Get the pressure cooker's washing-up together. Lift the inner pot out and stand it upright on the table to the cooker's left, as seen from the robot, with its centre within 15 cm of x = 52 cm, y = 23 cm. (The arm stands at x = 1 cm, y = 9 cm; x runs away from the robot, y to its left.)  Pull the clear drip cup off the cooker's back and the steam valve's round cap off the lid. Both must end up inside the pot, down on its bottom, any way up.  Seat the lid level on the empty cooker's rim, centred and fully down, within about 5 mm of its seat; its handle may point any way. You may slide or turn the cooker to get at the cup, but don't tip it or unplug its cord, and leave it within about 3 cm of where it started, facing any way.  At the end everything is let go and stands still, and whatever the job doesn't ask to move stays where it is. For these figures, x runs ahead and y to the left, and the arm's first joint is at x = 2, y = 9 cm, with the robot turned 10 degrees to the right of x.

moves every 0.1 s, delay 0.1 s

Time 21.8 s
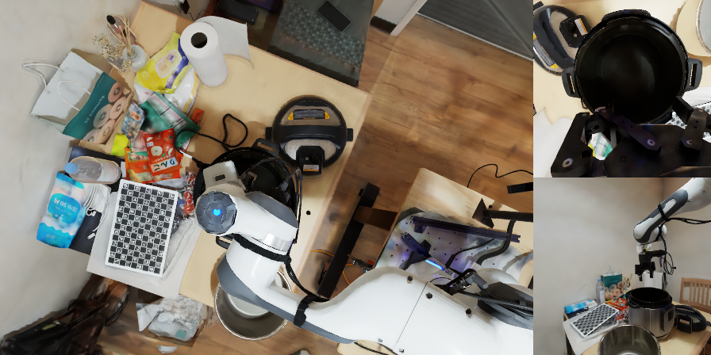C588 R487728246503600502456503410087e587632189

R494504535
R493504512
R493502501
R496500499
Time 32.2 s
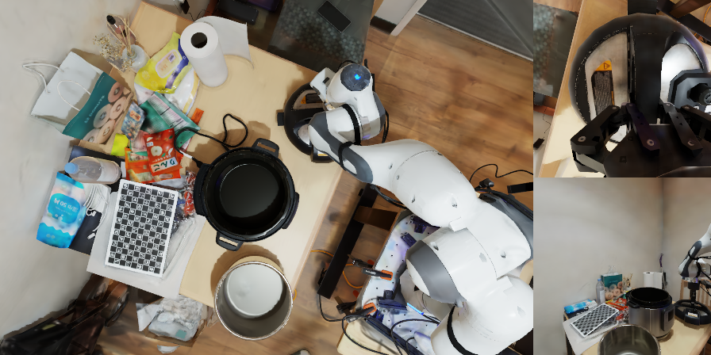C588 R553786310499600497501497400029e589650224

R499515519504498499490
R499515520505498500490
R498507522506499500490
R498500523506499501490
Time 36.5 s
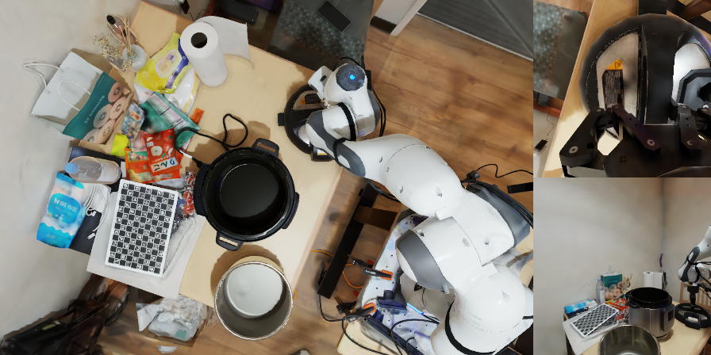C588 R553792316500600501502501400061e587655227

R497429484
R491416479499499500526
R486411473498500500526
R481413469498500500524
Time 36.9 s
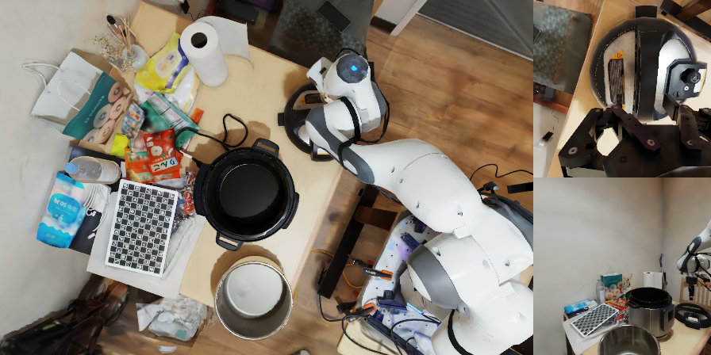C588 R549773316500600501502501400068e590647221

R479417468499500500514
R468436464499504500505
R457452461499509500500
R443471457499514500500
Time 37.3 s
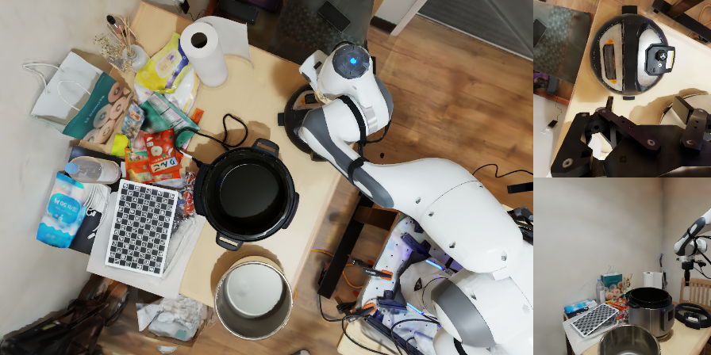C588 R540747308499600501499501400087e594637210

R433485455499517499500
R428491454499520499500
R426493454499521499500
R425494457500521499500
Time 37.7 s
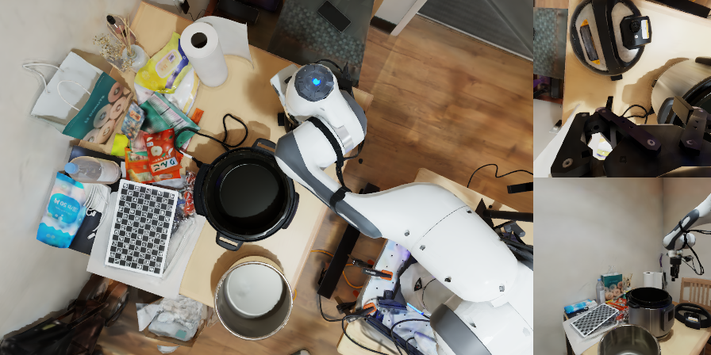C588 R520738294499600500481500402087e591635204

R424494460500521499500
R432501466499516499500
R439507471499512499500
R448514477499507499500
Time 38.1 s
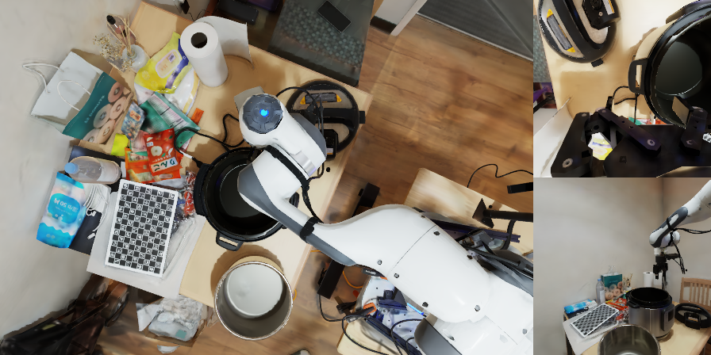C588 R498734281499600501462500408087e584638201

R453518480499503499500
R460526484
R465533486
R476540492
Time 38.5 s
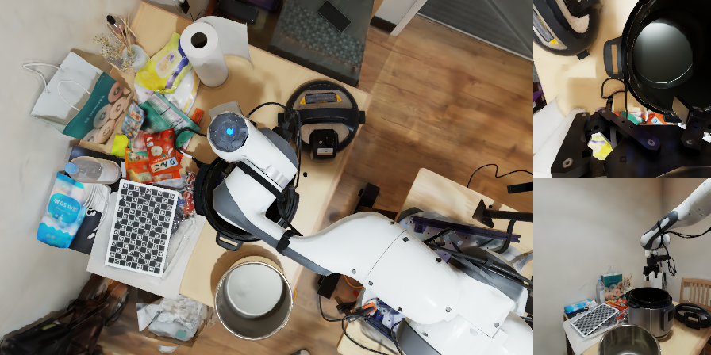C588 R486737274499600501458501409087e578642201

R485544496
R490544500
R492543501
R492541500
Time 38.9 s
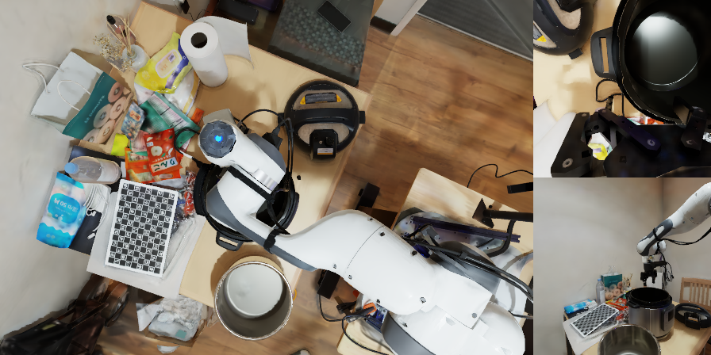C588 R483748273502600501458501409087e573647203

R493540498
R494531497
R494521496
R495513495
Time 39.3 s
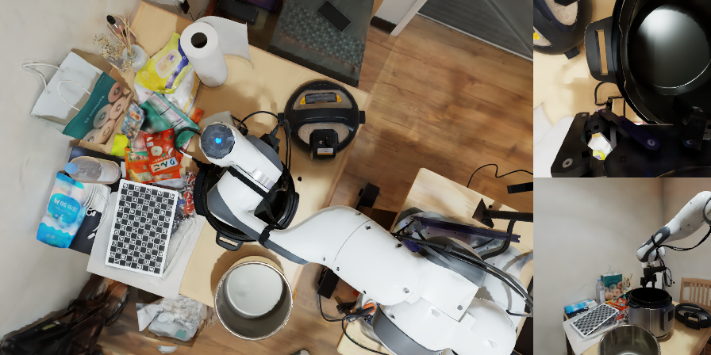C588 R482756274502600501458502409087e570651204

R495508495498500503500
R495508494498500503500
R495508494498500503500
R496508495
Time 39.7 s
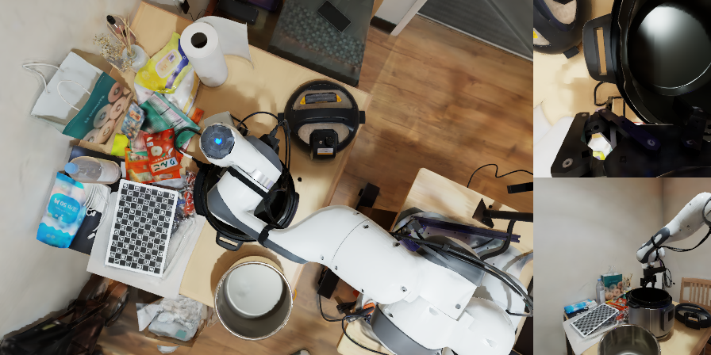C588 R481757274502600501458502409087e570651204

R499507497
R500504499
hold
hold
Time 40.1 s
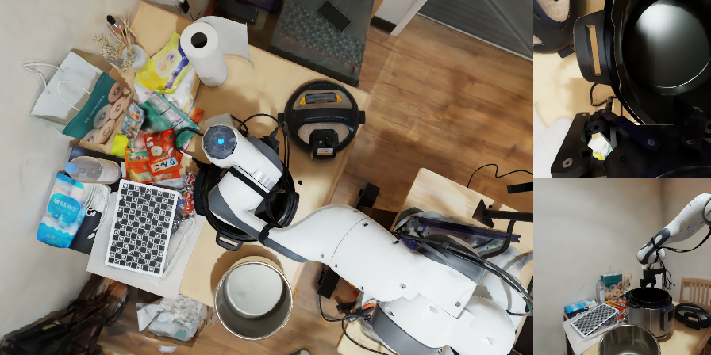C588 R481759273500600500457500410087e570651205

hold
hold
hold
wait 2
R499499501500507500500
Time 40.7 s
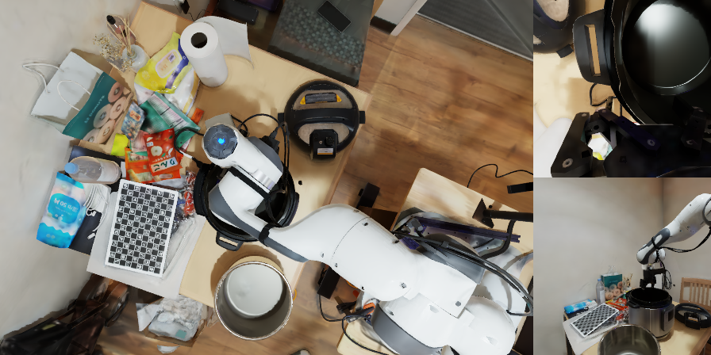C588 R481759273500600500458500409087e570651205

R499501501500514500500
R498502502501521499500
R498502504501525499500
R501504505501527498500
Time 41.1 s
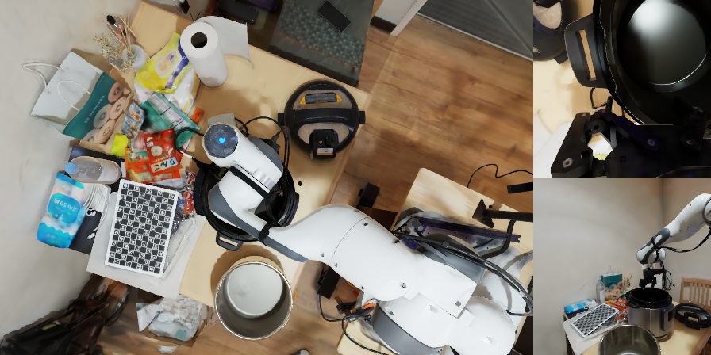C588 R480759273499600499447498415087e570651205

R502504506501527498500
R510505504501527498500
R516506502501528498500
R524505500501529498500
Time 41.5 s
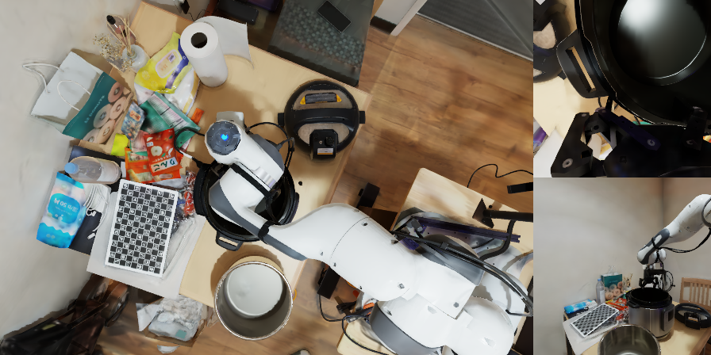C588 R481760274498600499430498428088e570651205

R532507500501534498500
R539508498500538498500
R544509495500539498500
R546511492499539498500
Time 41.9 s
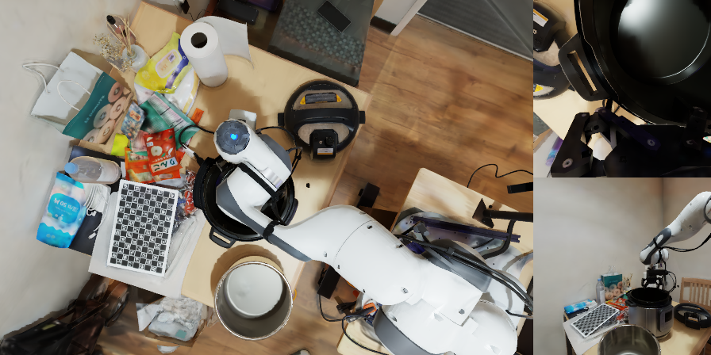C588 R487760276498600501418499443088e571649203

R546508489499539498500e516478485
R554510486499545498500e519475482
R556507483498546498500
R554508480498544498500e521475482
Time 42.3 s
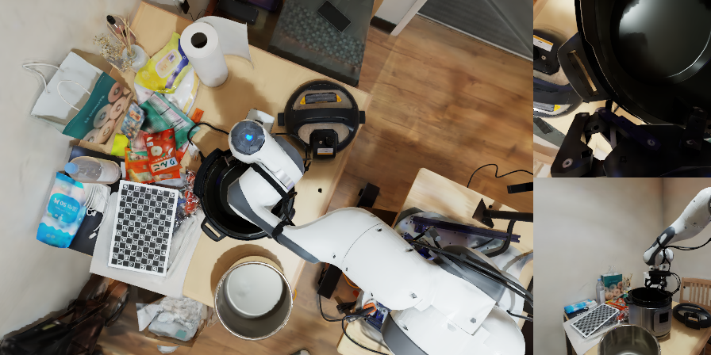C588 R492760277498600502409499459087e574645201

R561511476498550498500e524472480
R560509471497549498500
R554508470496543497500
R545509468496538497500
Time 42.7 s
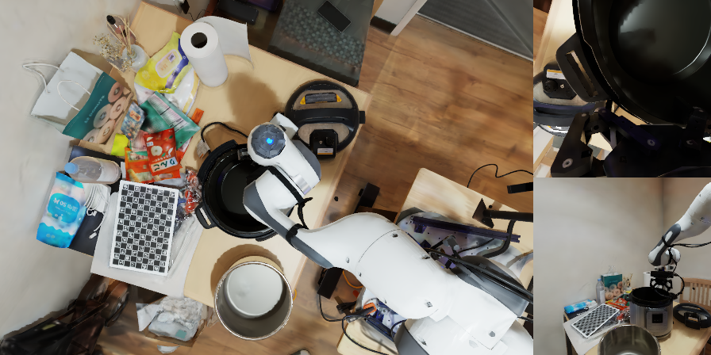C588 R503761276498600503400498492088e578640198

R540508466496536497500
R541508462496543497500e521480481
R546509457496548497500e525478479
R544508456496548498500
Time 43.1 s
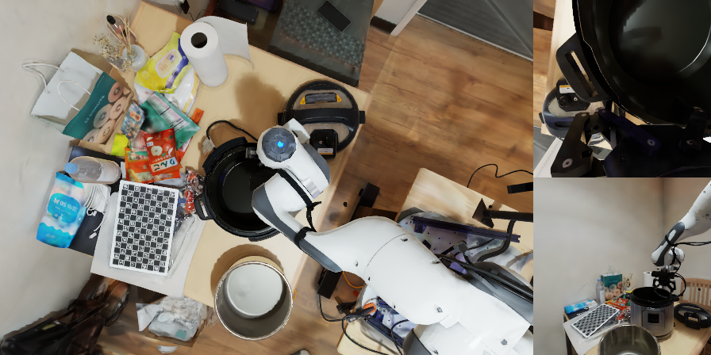C588 R508761273498600503400498507088e581638196

R541508457496550498500e526479481
R545508453496556498500e529477478
R547506449496561498500e532475477
R549508443496568498500e534474475
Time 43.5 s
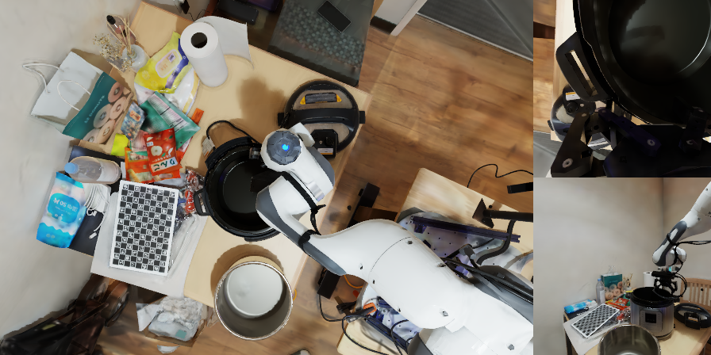C588 R510761272498600503401498516088e583636195

R545507446496562498500e533475477
R538507451497556499500e530479481
R534504455497559499500e529481483
R535506447497565499500e531480481
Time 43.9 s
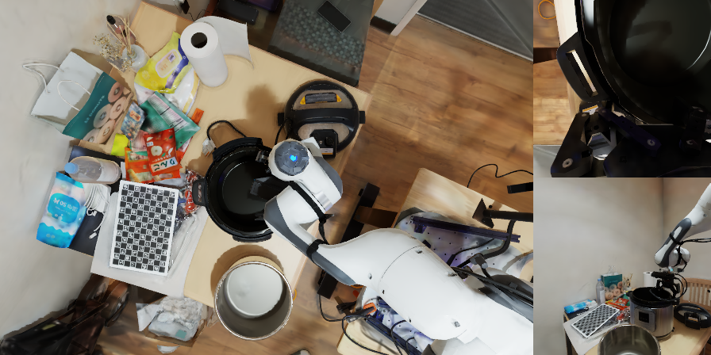C588 R514761267499600502407498538087e586633192

R532504443497564499500e532480480
R527502449497557499500e530482483
R520503459497548499500
R513500471498538499500
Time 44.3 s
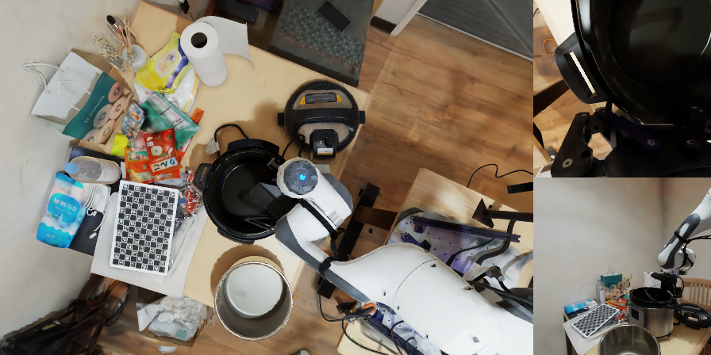C588 R519762255500600501430499571088e591630188

R511499480499530499500
R509500484499526499500
R508501485499525499500
R508503486499524500500
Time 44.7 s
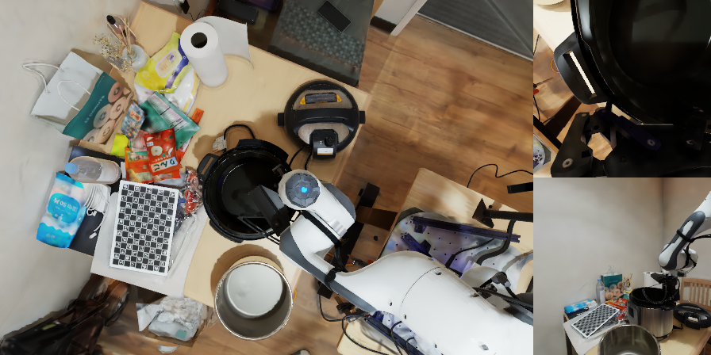C588 R520762250500600501444499583088e593628186

R508504489499521500500
R508506492499518499500
R508505493499517499500
R508504494499516499500
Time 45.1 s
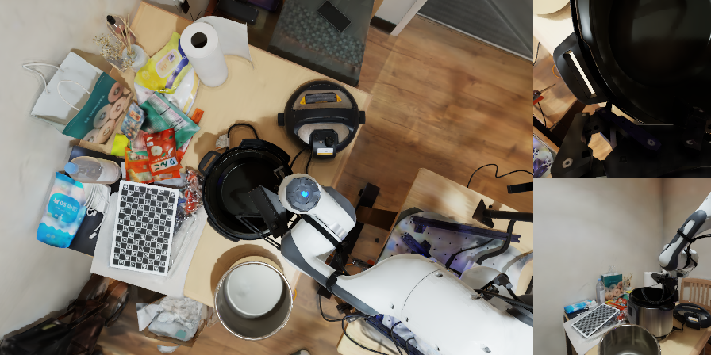C588 R520762248500600501449499586088e594628186

R508504494499516499500
R508503494499516499500
R508502494499516499500
R508500494499516499500
R500500500500500500500
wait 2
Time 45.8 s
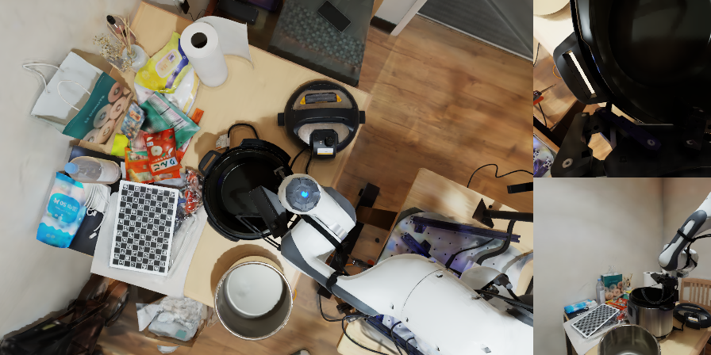C588 R520762248500600501450499586088e594628186

hold
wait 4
R500494500499491499500
R500488500499481499500
R500464500499482499500
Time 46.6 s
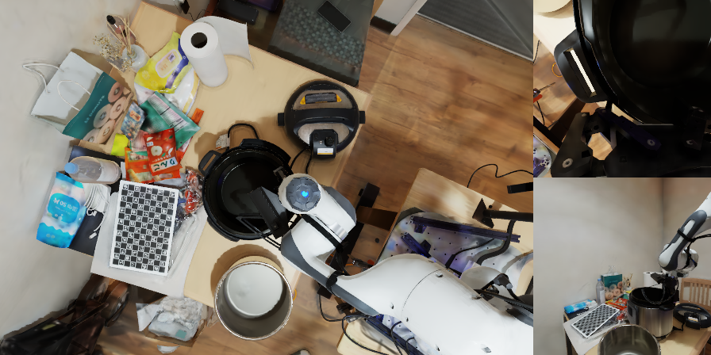C588 R520762248499600501445499584087e595628186

R501440499499487498500
R507428508495492502500
R513425516492495506500
R526444535485495514500
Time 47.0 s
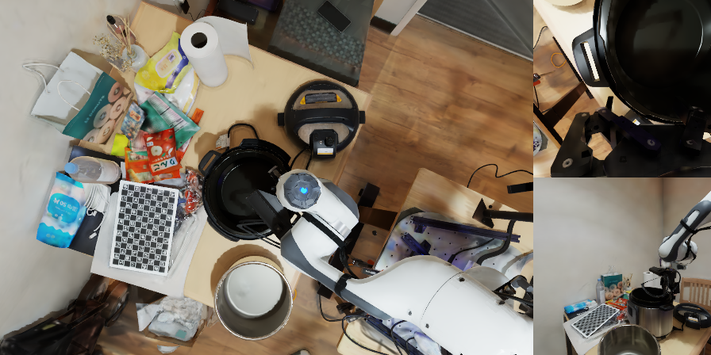C588 R518750250498600499435499576087e600626186

R535465550479495520500
R535486560476495523500
R531498564475494524500
R512516561475491522491
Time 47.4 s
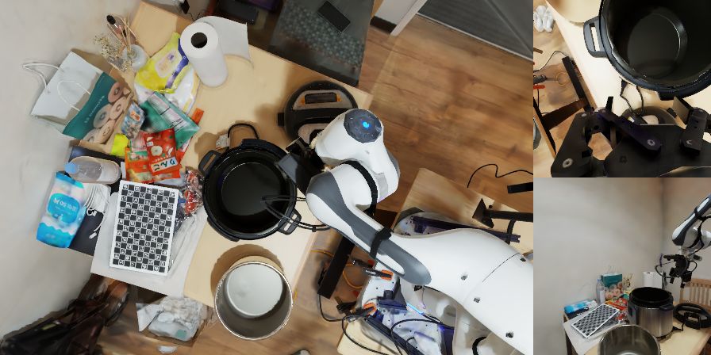C588 R528738263476595478432499574087e606625190

R496531559475488521491
R483548556475486519493
R478560554474485518500
R472575540472487517500
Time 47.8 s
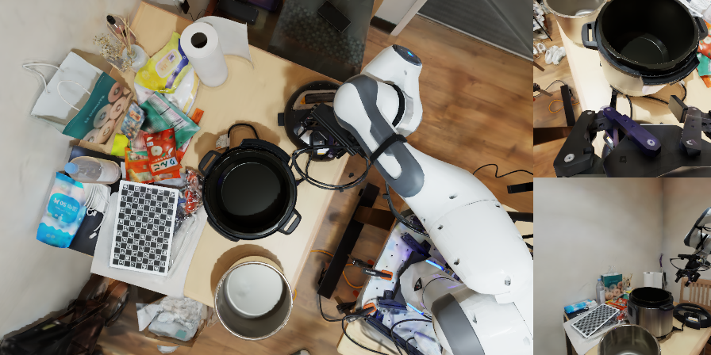C588 R531741279453576455427496569078e592637207

R469583528471490518500
R476563516478492512500
R486537509486494506500
R492510505493495502500
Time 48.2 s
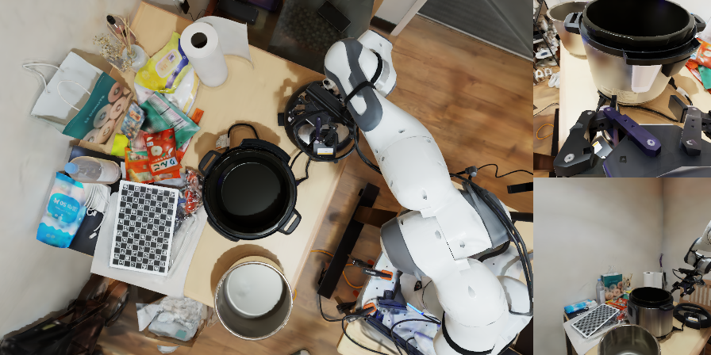C588 R524764287445554436423498564078e583663231

R494491504496496500500
R496484503497497499500
R500487501497499498500
R503495500497500497500
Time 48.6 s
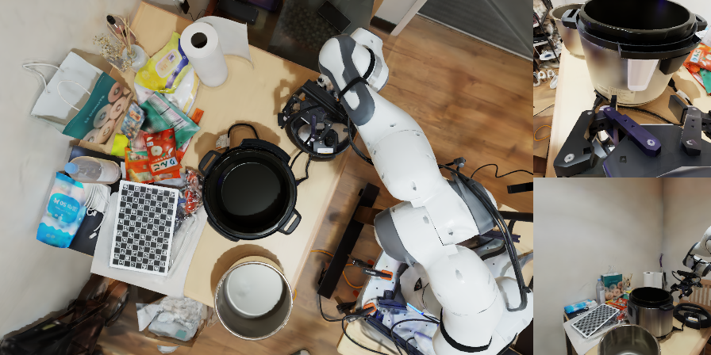C588 R521765288446551433421497561078e582670235

R506501498497500497500
R505503497
R503503497
R501502498
